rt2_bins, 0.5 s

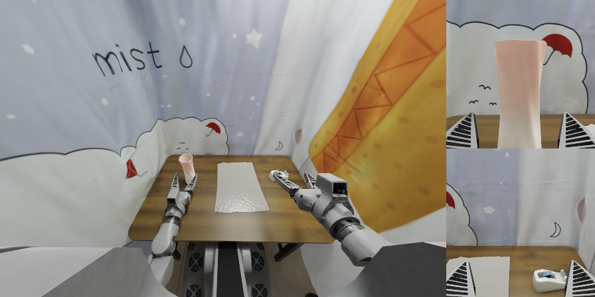R 217 -255 291, 93 0 -36, 0 -100 -1, 119. L 366 234 110, 100 -4 1, -4 -100 0, 104. Base. Camera -110 25 696, 78 -1 -63, -1 -100 0

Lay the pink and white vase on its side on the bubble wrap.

0 128 128 128 128 128 128 2 162 127 126 128 128 128 93 128 128 128
